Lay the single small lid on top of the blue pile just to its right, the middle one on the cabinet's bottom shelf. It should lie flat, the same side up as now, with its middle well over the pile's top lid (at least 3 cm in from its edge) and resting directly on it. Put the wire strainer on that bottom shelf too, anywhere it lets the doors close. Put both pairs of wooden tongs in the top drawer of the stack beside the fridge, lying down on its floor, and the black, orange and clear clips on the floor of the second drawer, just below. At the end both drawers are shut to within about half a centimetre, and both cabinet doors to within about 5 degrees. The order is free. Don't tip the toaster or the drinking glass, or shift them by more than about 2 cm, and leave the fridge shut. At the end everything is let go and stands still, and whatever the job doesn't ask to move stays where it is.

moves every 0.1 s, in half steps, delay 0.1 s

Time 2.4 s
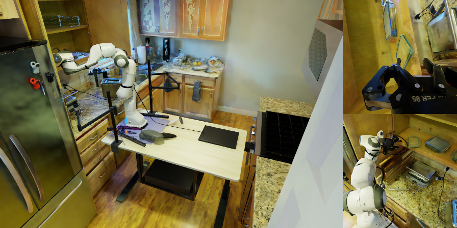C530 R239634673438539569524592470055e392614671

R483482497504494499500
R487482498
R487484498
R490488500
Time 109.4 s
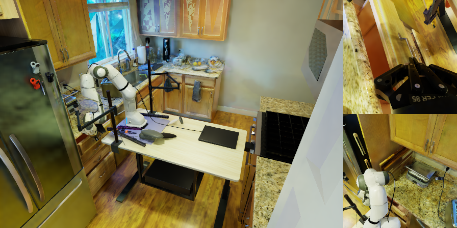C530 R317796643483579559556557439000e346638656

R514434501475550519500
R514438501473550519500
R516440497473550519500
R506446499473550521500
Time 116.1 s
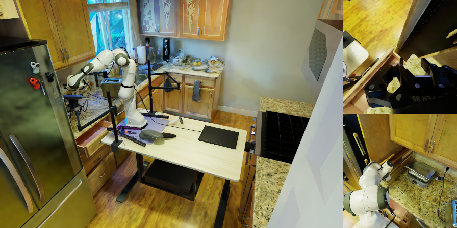C530 R292725619503585447405486472044e393613674

R507376472450528491500
R507378472450530493500
R505378473450530493500
R507380472450532493500
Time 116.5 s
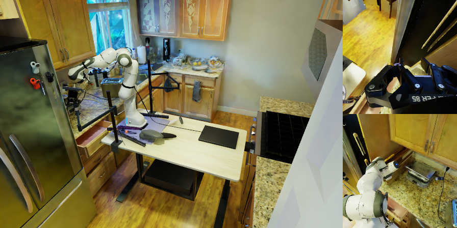C530 R289708617496569428402484490044e400613674

R508380474450532491500
R508382474449534489500
R508380474449534487500
R506380475449534487500
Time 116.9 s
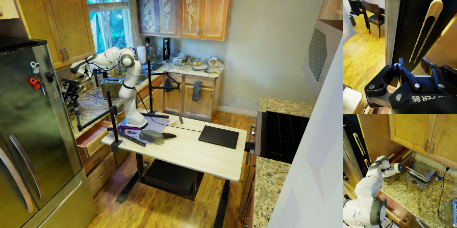C530 R285691615484551415402485510044e407613675

R506380475449534487500
R506386477453532488500
R507394481455530488500
R512428486468520490500
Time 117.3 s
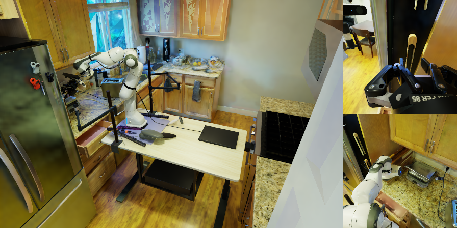C530 R282677612472533410404492527044e413614675

R515460491480512491500e541512491
R515484493488508492500e529508491
R513494494493506493500
R513496494495504493500
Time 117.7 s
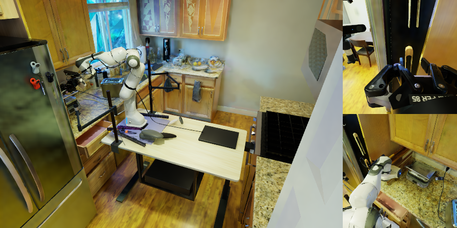C530 R282668611466523409406497534044e418615675

R511496494495504495500
R511496494495502495500
R508498497
R506498499
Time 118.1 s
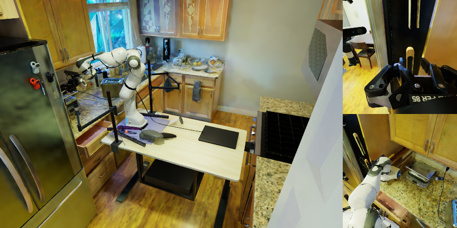C530 R283668611465522409406500535044e419616675

hold
hold
hold
hold
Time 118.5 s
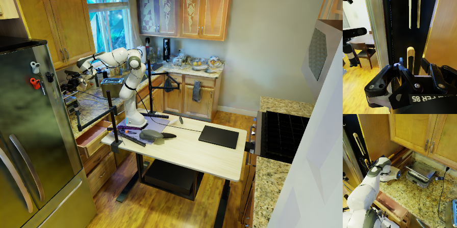C530 R284668611465522409407501536044e421616674

hold
R488506480497500507500
R477512462494500511500
R468518449494500513500
R462526446496500513500
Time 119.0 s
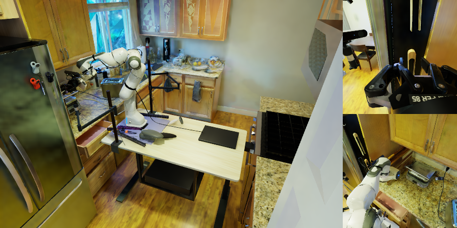C530 R284667608465519408407500536044e420616674

R459524451500500510500
R457518451502500510500
R459514451501500508500
R461512450503502506500
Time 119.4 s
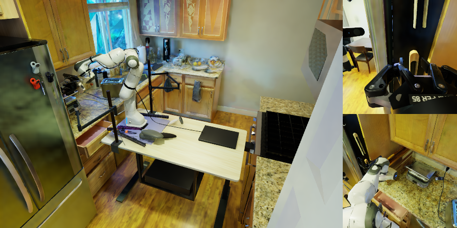C530 R281670601464515408407498536044e414615673

R467510461
R473508474
R479504484503500506500
R480504489503502506500
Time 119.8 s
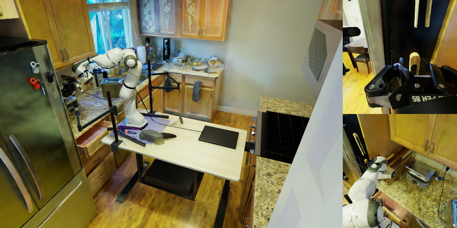C530 R279671597464515408407498536044e411614673

R482504491503502506460
R484504493503502506460
R486504492503500504460
R491504494502500502468
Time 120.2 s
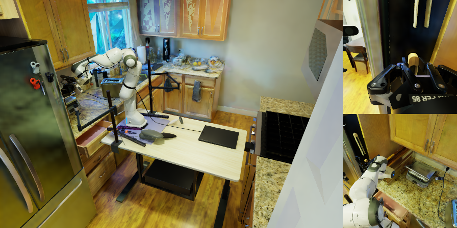C530 R278671597463516408407496536028e409614673

R495502495500498500475
R497500494500498500475
R499498494500498500475
R499498494
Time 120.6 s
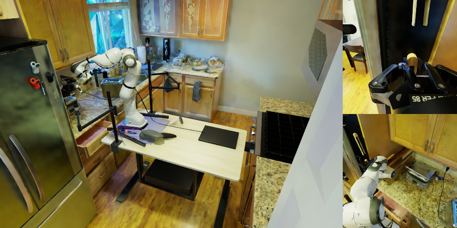C530 R277672597463516408407495537025e408614674

R499498494
R501498494
R501498494
R508496511
R515494526
R521492537
R523494537
R530496541
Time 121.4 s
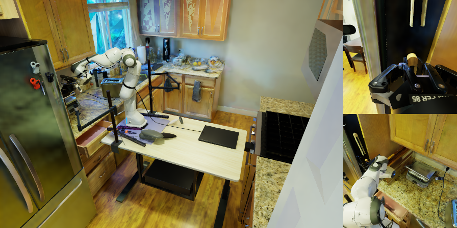C530 R276671598462515409407495537024e408614674

R537496538
R541498537
R543496535
R543496533
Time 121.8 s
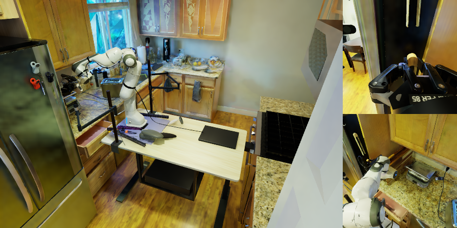C530 R276671602462515409408494538024e409614675

R542496531
R542498531
R540498527
R536500522
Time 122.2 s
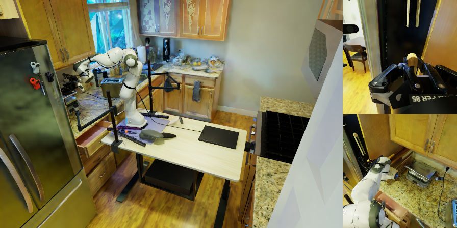C530 R278670605462515409408493538024e412614675

R534500518
R531500515501496496490
R531500515501496496490
R531498515501496496490
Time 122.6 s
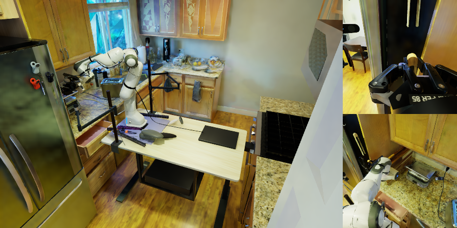C530 R278670606462515409407493537024e413614675

R527498513
R518498511
R511498506
hold
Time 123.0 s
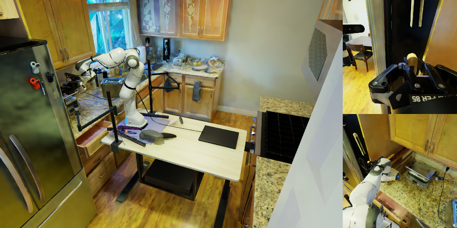C530 R282670607464516408407494536024e416615675

hold
R495502497
R493502497
R493502497
R493502497
R493502497
R493502497
R493502497
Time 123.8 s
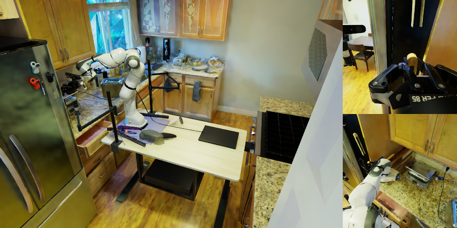C530 R283670608464516408407495536024e417615674

R493500497
R495498497
R495496497
R497498496
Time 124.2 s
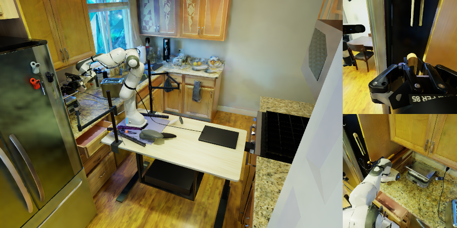C530 R282670608464516408407495536024e417615674

hold
hold
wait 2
R515528503508494499490
R529554505516486497490
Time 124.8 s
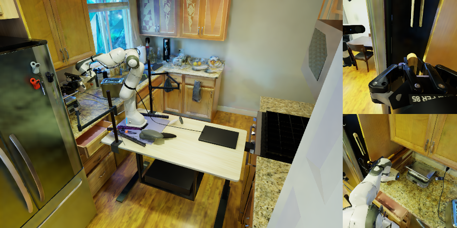C530 R282670607464516408407495535024e416615674

R531558505516484497490
R540572505518482497490
R544580506520480496490
R552588507524476496490
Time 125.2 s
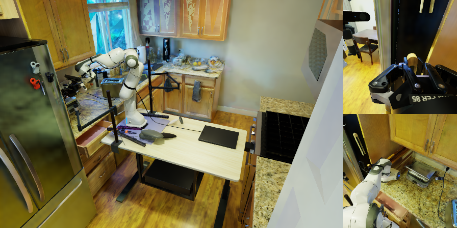C530 R286678607472525407404493528024e414615674

R554592506524474496490
R554592506524474496490
R554594506524474496490
R554594506524476496490
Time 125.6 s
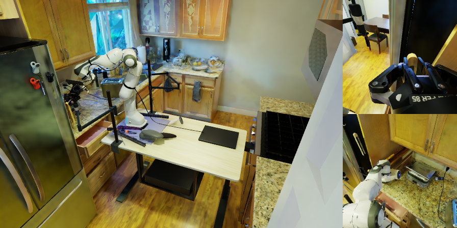C530 R292691608484537409401493515024e411614674

R554594506524476496490
R554594506526474495490
R540568507518482497490
R538568507518482497490
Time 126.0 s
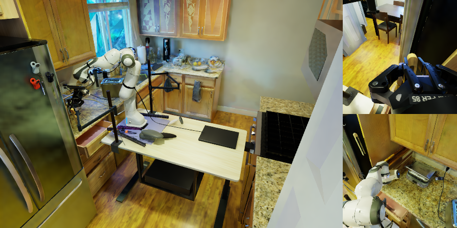C530 R300705609496549413400495501024e406613674

R538574507520482496490
R544588508524478498490
R534572506520484498490
R534574506520484498490
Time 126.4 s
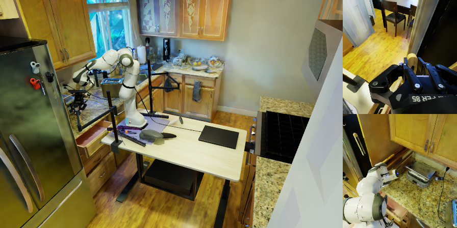C530 R306715609507556418400498490024e402613674

R534580508522482498490
R540590509524480498490
R532574508520484498490
R530578507520484498490
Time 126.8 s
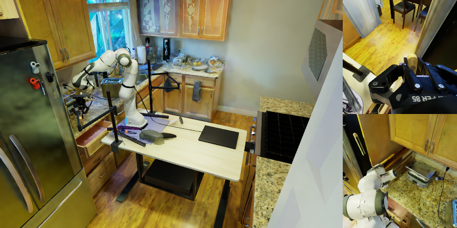C530 R311725610515564425402501481024e397613674

R530582509522482498490
R534592510524478500490
R525572506518484499490
R521576504520482500490
